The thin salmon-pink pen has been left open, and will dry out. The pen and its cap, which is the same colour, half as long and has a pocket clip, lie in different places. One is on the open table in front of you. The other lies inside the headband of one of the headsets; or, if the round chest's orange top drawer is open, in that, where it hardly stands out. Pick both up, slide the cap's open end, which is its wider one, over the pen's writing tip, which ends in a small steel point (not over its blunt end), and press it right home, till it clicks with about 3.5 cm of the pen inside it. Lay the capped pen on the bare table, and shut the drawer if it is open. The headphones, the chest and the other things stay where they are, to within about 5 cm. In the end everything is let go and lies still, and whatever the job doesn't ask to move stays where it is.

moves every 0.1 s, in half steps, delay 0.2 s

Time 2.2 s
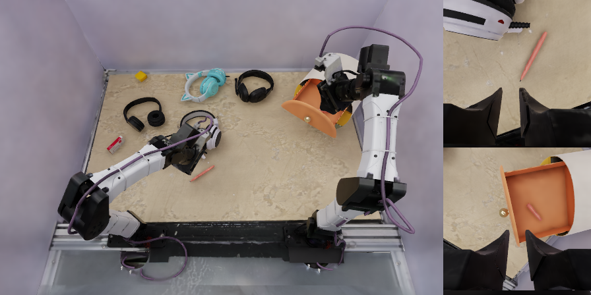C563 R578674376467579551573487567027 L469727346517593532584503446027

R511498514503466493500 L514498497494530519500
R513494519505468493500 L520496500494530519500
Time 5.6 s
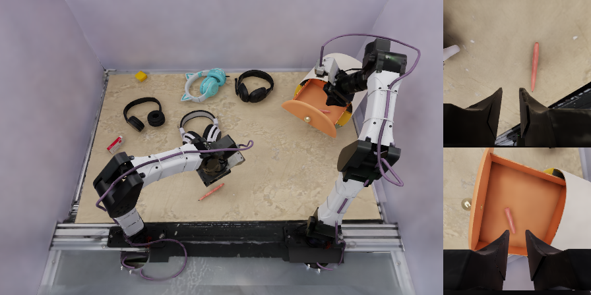C563 R586686388454582534537483591027 L486734335508599515553508416027

R495542502493490506500 L521536472491492492500
R496542500489494504500 L518534479493494490500
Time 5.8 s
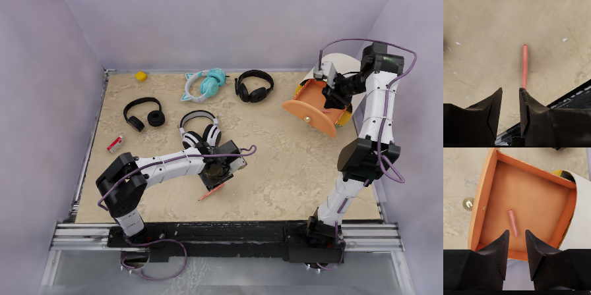C563 R585690388451582530533485593027 L488737332509599512555506417027

R495540496489496506500 L511532485494494493500
R496538498488498503500 L507532490494494493500
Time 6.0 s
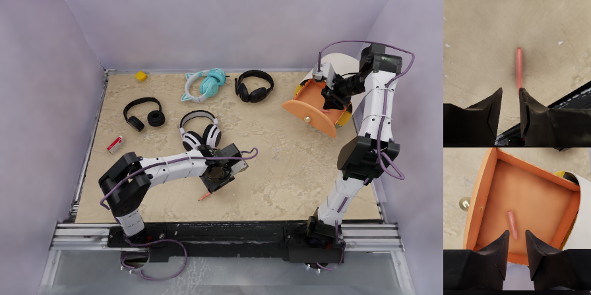C563 R585691388450582529531486594027 L489739331509599512555505417027

R495538496487498505500 L505532489495496496500
R495534496488498503500 L505526489495496496500
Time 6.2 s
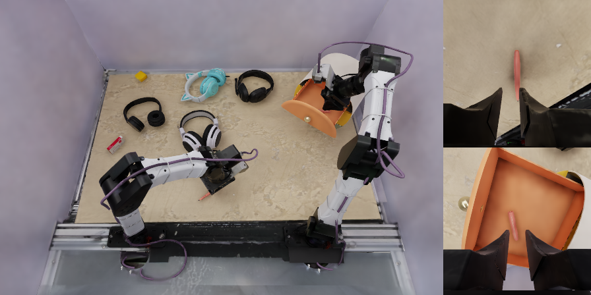C563 R585693388450582527531487594027 L489741331510599512556504417027

R495534496490498502500 L503524488495496496500
R495536496492498503500 L502526490495496496500
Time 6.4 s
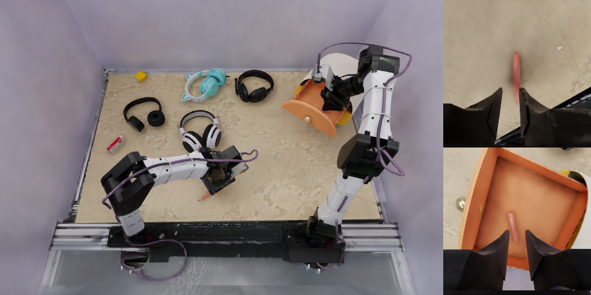C563 R585694388449582527531488594027 L489742331510599512556504417027

R496536494492500503500 L500526489495496496500
R498530495495500502500 L502522490495498496500
